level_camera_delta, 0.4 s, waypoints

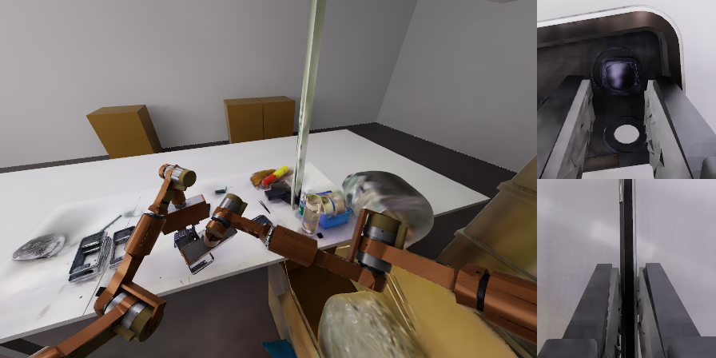R -219 558 370, -35 85 39, 74 0 67, 4. L -298 556 433, 0 100 0, 84 0 54, 14. Base. Camera 648, 0 57 82, 100 0 0

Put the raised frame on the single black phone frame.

R500500500500500500496 L497485489500497500506 B500500500
